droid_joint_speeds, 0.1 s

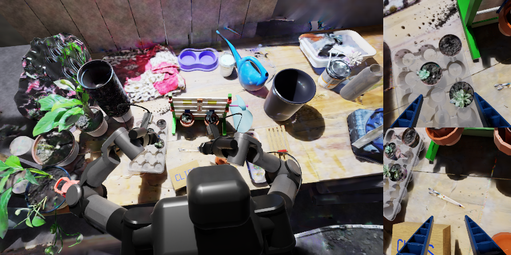R joints -39 -41 25 -136 -53 95 -32, 341 -40 124, 35 44 -83, 26 -89 -37, 45. L joints -40 60 -15 -125 62 91 57, 421 211 148, 48 -16 -87, -32 -95 0, 68. Camera 19 30 1137, 39 -2 -92, -9 -100 -2

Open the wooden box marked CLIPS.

[0.50, -0.51, -0.56, 0.29, -1.75, -0.56, -0.58, 0.54, 0.00, 0.00, 0.00, 0.00, 0.00, 0.00, 0.00, 0.33]
